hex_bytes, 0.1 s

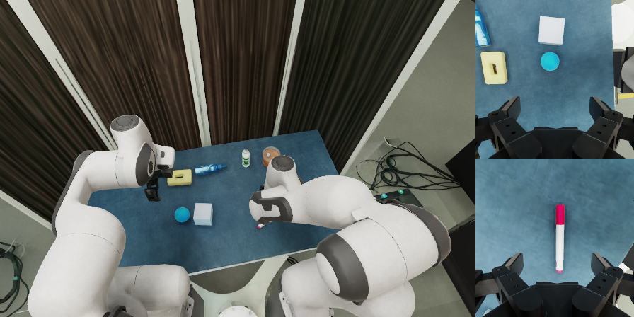R 131 1031 455, 0 100 0, 58 0 -82, 85. L -276 842 448, 1 100 -2, 5 -2 -100, 85. Camera 1143, -1 83 56, 100 1 0

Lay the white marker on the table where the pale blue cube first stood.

800800800800800800003800800800800800800000
